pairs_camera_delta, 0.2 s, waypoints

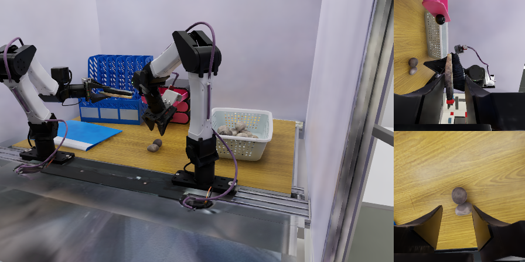R -153 -7 1149, 16 60 78, 81 37 -45, 51. L -367 -162 1202, 95 -8 29, 2 -94 -35, 32. Camera 493, 0 -93 -36

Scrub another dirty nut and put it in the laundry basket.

R: position x=-3 y=+49 z=+33 rotation rx=-8.0 ry=-0.2 rz=-7.5 grip=+1 | L: position x=+0 y=+0 z=+0 rotation rx=+0.0 ry=+0.4 rz=+0.1 grip=-32
